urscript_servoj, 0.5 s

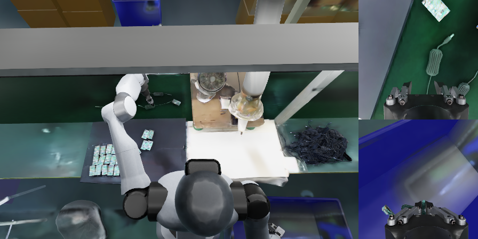R joints -110 78 61 58 28 -6 -9, -179 -597 410, 12 -43 -90, -64 -73 26, 8. L joints 133 73 -47 -46 93 -16 -62, 654 243 846, 4 -18 -98, 92 40 -4, 49. Camera -37 57 1927, 45 0 -89, -2 -100 -1
servoj([-1.9207, 1.3612, 1.0682, 1.0051, 0.4940, -0.1124, -0.1588]) # right
rq_move(233) # right
servoj([2.3282, 1.2706, -0.8277, -0.7971, 1.6270, -0.2869, -1.0817]) # left
rq_move(117) # left

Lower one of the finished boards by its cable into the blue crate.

servoj([-1.6443, 1.3198, 0.9811, 0.5942, 0.5007, 0.0031, -0.0095]) # right
rq_move(255) # right
servoj([2.4244, 1.3205, -0.7940, -0.5925, 1.7221, -0.1195, -1.1990]) # left
